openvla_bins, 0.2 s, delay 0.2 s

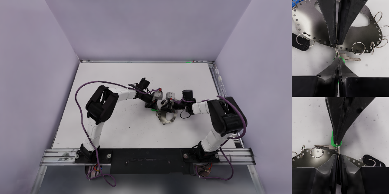R 113 75 905, -92 5 39, 16 -85 50, 2. L 74 74 912, 81 49 32, -20 75 -64, 2. Camera 854, 0 -52 -86

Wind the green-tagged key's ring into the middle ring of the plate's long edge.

128 130 127 126 125 130 0 125 123 130 128 133 124 0
